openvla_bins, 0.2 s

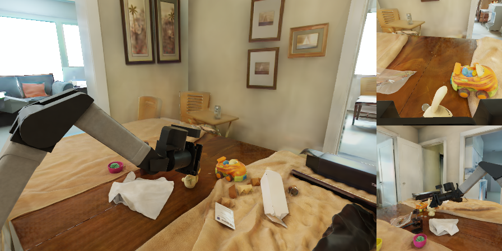R 16 148 768, 44 4 90, 88 17 -44, 35. Camera 437, 0 -96 -29

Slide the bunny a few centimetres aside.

128 132 129 128 128 128 0
